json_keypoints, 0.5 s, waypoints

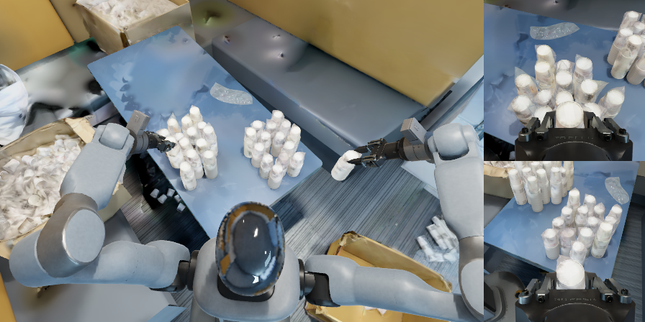R 393 -323 340, 24 55 -80, 91 -41 0, 40. L 441 306 271, 52 -25 -82, -46 -89 -1, 40. Camera -92 12 1170, 47 3 -88, 8 -100 1
{"right": {"points": [363.7, -389.3, 436.0, 365.8, -310.7, 340.6, 420.3, -334.9, 340.4]}, "left": {"points": [379.5, 336.8, 369.6, 427.7, 279.9, 271.0, 455.2, 332.9, 271.9]}}

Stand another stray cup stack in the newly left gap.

{"right": {"points": [363.3, -389.1, 436.0, 372.5, -313.5, 340.6, 413.0, -331.6, 340.5]}, "left": {"points": [378.2, 336.2, 308.4, 429.1, 285.5, 209.7, 449.7, 325.1, 210.0]}}
